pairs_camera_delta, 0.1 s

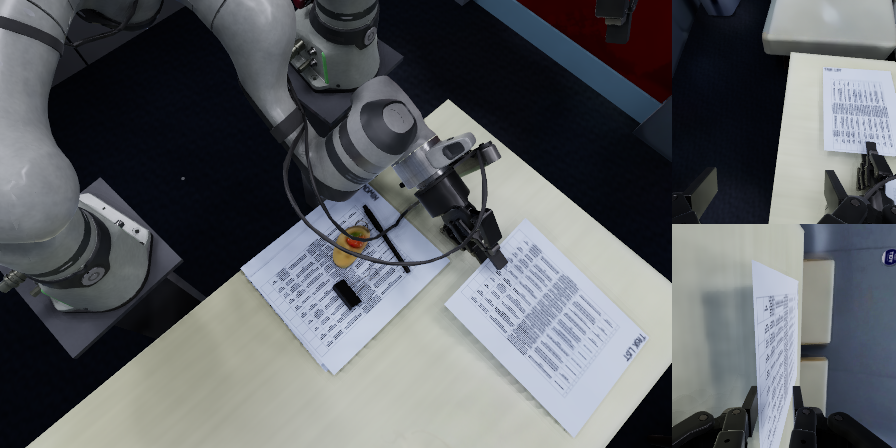R 259 61 726, 60 80 2, 22 -14 -97, 31. L 352 -239 516, 36 61 70, -67 69 -26, 88. Camera 755, 0 -36 -93

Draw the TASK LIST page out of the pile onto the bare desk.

R: position x=+0 y=+6 z=+13 rotation rx=+4.5 ry=-3.5 rz=+1.4 grip=-1 | L: position x=+0 y=+0 z=+0 rotation rx=-0.1 ry=+0.0 rz=+0.0
